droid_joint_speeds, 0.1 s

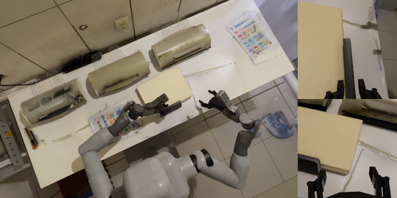R joints -52 30 79 -126 28 45 70, 257 -440 213, 76 28 -58, 36 -93 2, 72. L joints -62 8 79 -88 -71 49 -14, 297 -240 83, -17 -75 -64, -95 -5 31, 24. Camera 224 -78 1301, 14 -6 -99, -42 -91 0

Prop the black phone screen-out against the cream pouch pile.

[0.00, 0.00, 0.00, 0.00, 0.00, 0.00, 0.00, 0.00, -0.21, 0.15, -0.20, -0.18, -0.17, 0.27, -0.01, 0.52]
